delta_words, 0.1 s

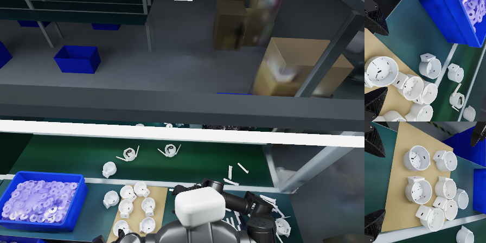R -41 1217 341, -66 75 -5, -5 2 100, 92. L -370 1217 179, -30 68 67, 87 -9 48, 92. Camera 1383, 2 77 63, 100 -2 0

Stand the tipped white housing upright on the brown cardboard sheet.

R right 0 tipaway 0 L up 4 tipaway 0 open 1
